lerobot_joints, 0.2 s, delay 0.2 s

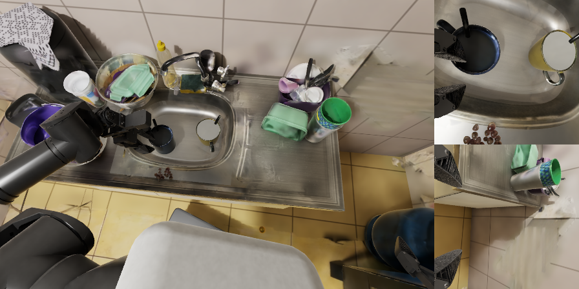R joints 3 -9 -47 -129 32 46 93, 375 -453 180, 75 30 -59, 38 -92 2, 92. L joints 30 60 14 -122 4 45 -56, 329 377 21, 22 -31 -93, -86 -51 -4, 34. Camera 159 22 823, 32 15 -93, 44 -90 0
{"right_j1.pos": 3.4, "right_j2.pos": -8.5, "right_j3.pos": -47.4, "right_j4.pos": -129.0, "right_j5.pos": 31.9, "right_j6.pos": 46.3, "right_j7.pos": 93.4, "right_grip.pos": 100, "left_j1.pos": 29.7, "left_j2.pos": 59.9, "left_j3.pos": 13.8, "left_j4.pos": -122.4, "left_j5.pos": 3.9, "left_j6.pos": 44.7, "left_j7.pos": -55.6, "left_grip.pos": 37}

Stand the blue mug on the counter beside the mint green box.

{"right_j1.pos": 3.4, "right_j2.pos": -8.5, "right_j3.pos": -47.4, "right_j4.pos": -129.0, "right_j5.pos": 31.9, "right_j6.pos": 46.3, "right_j7.pos": 93.4, "right_grip.pos": 100, "left_j1.pos": 20.3, "left_j2.pos": 58.3, "left_j3.pos": 1.0, "left_j4.pos": -116.3, "left_j5.pos": 2.4, "left_j6.pos": 42.9, "left_j7.pos": -51.4, "left_grip.pos": 36}
